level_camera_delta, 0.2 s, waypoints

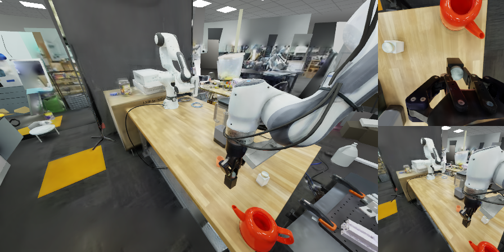R 168 405 323, 3 100 -4, -86 1 -52, 30. Camera 545, 0 50 86, 100 0 0

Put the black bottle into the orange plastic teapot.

R541461422488451487470
